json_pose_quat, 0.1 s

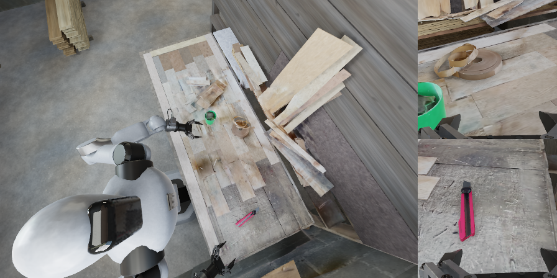R 297 -334 99, 78 20 -60, 26 -97 2, 90. L 310 375 96, 86 -20 -47, -24 -97 -4, 90. Camera 268 19 1044, 7 29 -95, 97 -25 0
{"right": {"position": [0.297, -0.334, 0.099], "rotation": [0.049, -0.886, -0.122, -0.446], "gripper": 0.090}, "left": {"position": [0.310, 0.375, 0.096], "rotation": [0.048, 0.849, -0.115, 0.513], "gripper": 0.090}}

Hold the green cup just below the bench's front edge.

{"left": {"position": [0.320, 0.439, 0.072], "rotation": [0.046, 0.810, -0.078, 0.579]}}
